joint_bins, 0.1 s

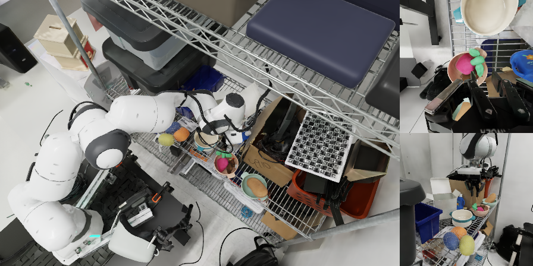R joints 1 45 -23 -86 16 125 60, 665 -216 151, -6 -3 -100, 100 6 -6, 35. Camera 238 -465 1251, 32 31 -89, 67 -74 -2

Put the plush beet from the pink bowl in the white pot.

127 131 128 132 128 124 130 98
